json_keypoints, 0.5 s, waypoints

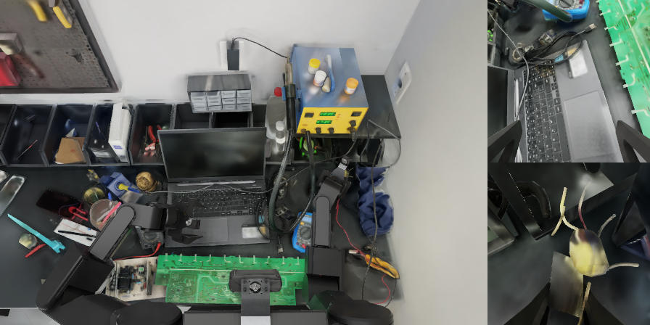R 535 -321 48, 58 -37 -73, -54 -84 0, 25. L 337 146 173, 14 -73 -67, -91 17 -38, 84. Camera -22 20 1180, 49 -1 -87, -2 -100 0
{"right": {"points": [465.6, -276.7, 134.9, 547.1, -302.0, 47.7, 522.9, -339.9, 47.6]}, "left": {"points": [319.9, 233.7, 252.6, 289.6, 154.7, 152.9, 384.0, 137.0, 192.3]}}

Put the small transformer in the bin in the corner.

{"right": {"points": [409.9, -278.9, 207.0, 512.5, -297.5, 145.9, 501.2, -323.5, 141.5]}, "left": {"points": [319.7, 233.5, 252.6, 288.7, 154.7, 152.5, 384.6, 136.7, 192.6]}}
